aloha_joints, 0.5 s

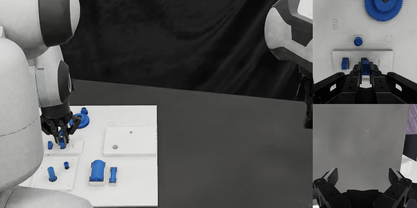R joints 0 -41 0 -152 -1 112 46, 335 -253 315, 2 -2 -100, -100 1 -2, 85. L joints -2 13 13 -144 -8 155 -33, 446 343 48, -3 -2 -100, 11 -99 1, 12. Camera -340 -7 908, 74 8 -67, 10 -99 0
[-0.041, 0.226, 0.224, -2.516, -0.143, 2.700, -0.584, 0.14, -0.006, -0.717, 0.003, -2.659, -0.014, 1.962, 0.794, 1.00]

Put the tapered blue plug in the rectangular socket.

[-0.034, 0.247, 0.222, -2.500, -0.149, 2.705, -0.576, 0.00, -0.006, -0.717, 0.003, -2.659, -0.014, 1.962, 0.794, 1.00]
